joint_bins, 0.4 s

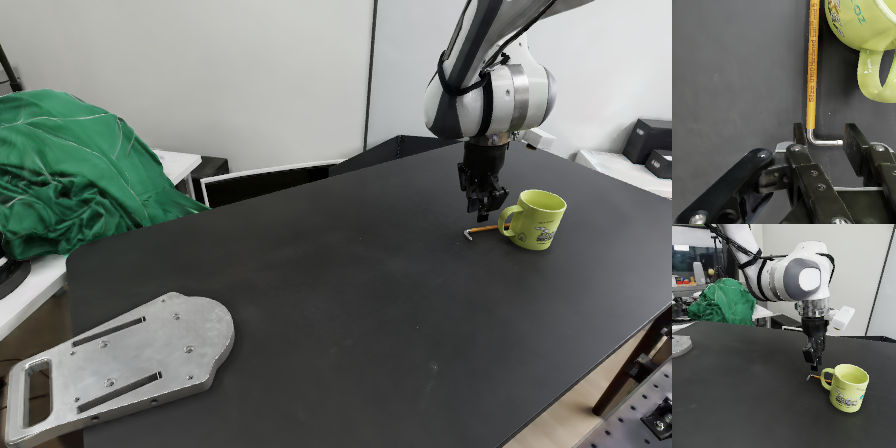R joints 10 36 -32 -118 20 149 -106, 536 -248 55, -4 -15 -99, -96 29 0, 33. Camera 130 377 479, 69 -46 -56, -54 -84 3

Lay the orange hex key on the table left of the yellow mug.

128 128 128 128 127 128 129 96
